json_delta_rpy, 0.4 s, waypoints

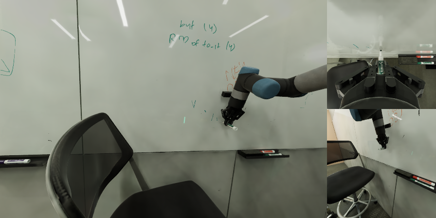R 680 -50 225, 32 -6 -95, -19 -98 0, 17. Camera 133 553 399, 92 -35 -16, -35 -94 6

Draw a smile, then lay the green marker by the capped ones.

{"arm": {"position": {"x": -74.9, "y": -75.4, "z": -12.2}, "rotation": {"roll": -3.4, "pitch": -1.9, "yaw": 16.0}, "grip": 0.00}}
